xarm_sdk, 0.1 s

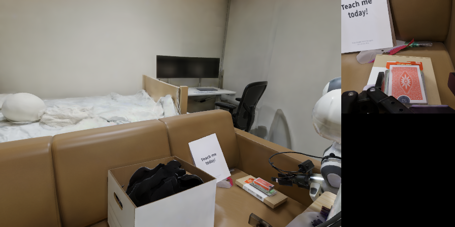R 366 -492 149, 93 10 -36, 6 -99 -12, 89. Camera 0 465 736, 80 -53 -27, -54 -84 3
arm.set_servo_cartesian([365.7, -491.9, 149.2, -161.3, -67.6, -14.0])
arm.set_gripper_position(847)

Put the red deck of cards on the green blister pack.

arm.set_servo_cartesian([360.4, -487.2, 166.9, -157.8, -68.3, -17.1])
arm.set_gripper_position(850)
